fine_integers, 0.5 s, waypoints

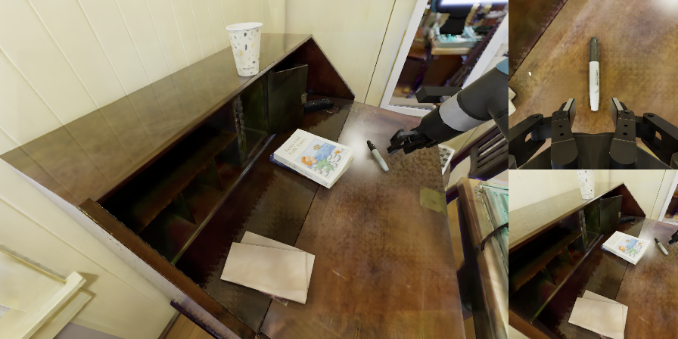R 328 -172 61, 34 -30 -89, -81 -57 -12, 42. Camera 423 419 444, 42 -59 -69, -85 -52 -7
32818,-17207,6058,26032,-13915,6940,4211

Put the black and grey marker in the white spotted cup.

34168,-18532,516,25999,-13931,6843,4228
